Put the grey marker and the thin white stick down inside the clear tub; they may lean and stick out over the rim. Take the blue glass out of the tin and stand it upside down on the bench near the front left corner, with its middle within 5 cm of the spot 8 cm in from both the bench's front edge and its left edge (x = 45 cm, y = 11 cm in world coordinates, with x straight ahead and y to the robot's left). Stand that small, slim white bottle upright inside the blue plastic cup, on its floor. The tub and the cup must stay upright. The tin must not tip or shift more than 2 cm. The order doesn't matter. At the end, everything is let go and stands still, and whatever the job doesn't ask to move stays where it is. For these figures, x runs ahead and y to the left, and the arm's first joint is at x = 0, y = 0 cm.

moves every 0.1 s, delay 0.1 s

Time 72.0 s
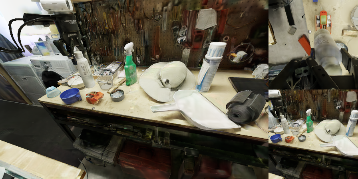C534 R434536362498600497543503590050e366447267

R466500510504500499490
R465501509504501499490
R464503510504501499490
R458505512504501499490
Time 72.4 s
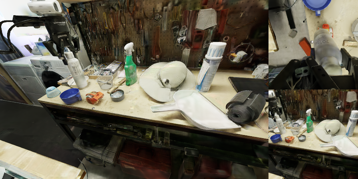C534 R422536364498600497543504590050e364448264

R466504511504501499490
R464507513504501499490
R463510514504501499490
R458514515505501499490
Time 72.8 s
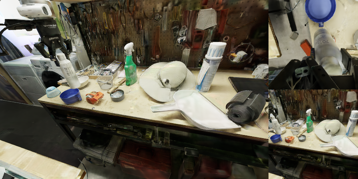C534 R412538366499600496543504590050e362448261

R465512514505500500490
R467518513505500500490
R469524512505501501490
R466530513505501501490
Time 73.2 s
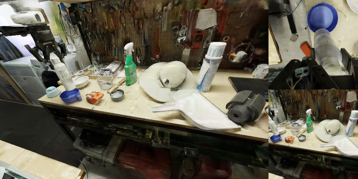C534 R401543369501600496542503590050e361448261

R473524511504501501490
R479528510504501502490
R487529510504501502490
R492531510504502502490
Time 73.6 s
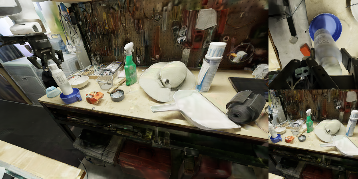C534 R394551369501600497542502591050e361448262

R494526510504502502490
R496523510503502502490
R498519510503502502490
R498517510504502502490
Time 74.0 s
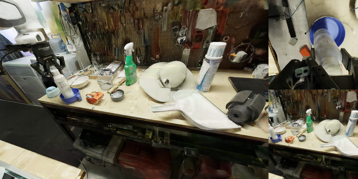C534 R393557369501600497542502591050e361447264

R499515510504502502490
R499513509504502502490
R501512508503502502490
R503511508503502502490
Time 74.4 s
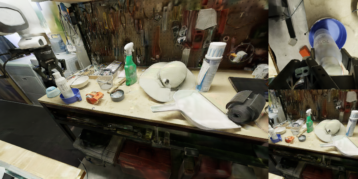C534 R393561370501600497542502591050e362447266

R504510508503502502490
R504509508504502502490
R503507508504501502538
R502505508504501502538
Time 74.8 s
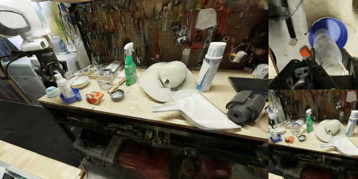C534 R393563370501600497543502590050e362447267

R501504508504501502538
R501504507503501502531
R501504507503501502522
R501504505502500502512
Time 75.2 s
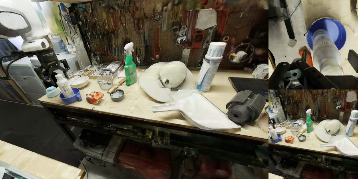C534 R393563371501600498543501590080e362447267

R501504503
R501503501
R501502500
hold
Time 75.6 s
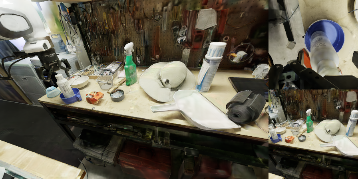C534 R393565372499600500543500590088e362447268

hold
hold
hold
hold
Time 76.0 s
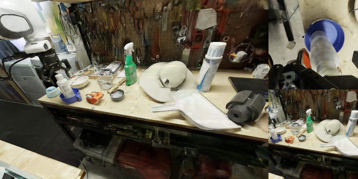C534 R394565372499600500543500590088e362447268

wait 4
R500483500
R500467500
R500452499
R500442497
R499439496
R499439495
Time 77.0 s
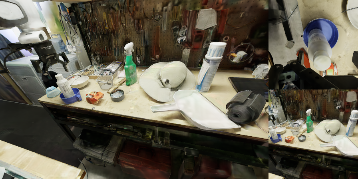C534 R394552373500600502543499590088e361447263

R499456494
R499473494
R499488494
R499496495497501500500
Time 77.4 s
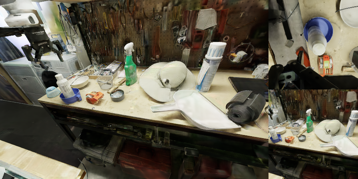C534 R394541373500600503542498591088e361448259

R499497495497501500500
R499497497
R500497499
R501498500
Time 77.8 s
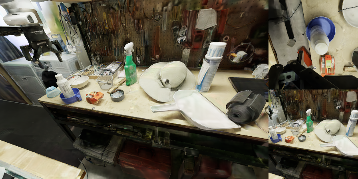C534 R394541371499600500542500591088e361448258

hold
hold
hold
hold
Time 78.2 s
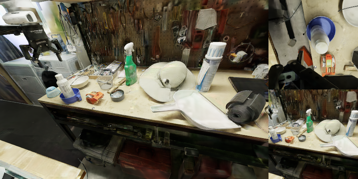C534 R394540371499600500543500590088e361448258

hold
hold
hold
hold
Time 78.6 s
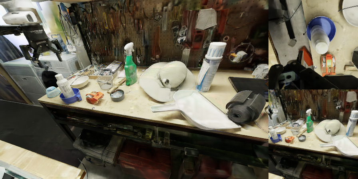C534 R394541371499600500543500590088e361448259

hold
hold
hold
hold
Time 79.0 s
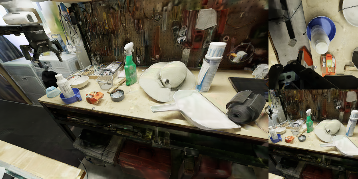C534 R394541371499600500543500590088e361448259

hold
hold
hold
hold
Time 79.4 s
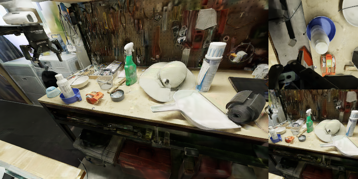C534 R394541372499600500543500590088e361448259

done
